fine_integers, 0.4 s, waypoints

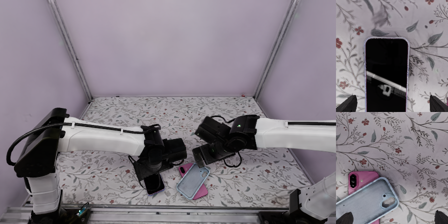R 196 -135 113, 40 14 -91, 36 -93 1, 93. L 165 79 68, 32 11 -94, 40 -92 3, 88. Camera -175 4 651, 76 2 -65, 2 -100 -2
19590,-13543,11299,-29506,-5583,-6572,9343,16477,7899,6832,-29865,-6294,-5363,8799

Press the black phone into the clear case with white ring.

19580,-13538,11294,-29487,-5578,-6580,9442,13728,8729,11225,-29458,-6056,-5259,9480
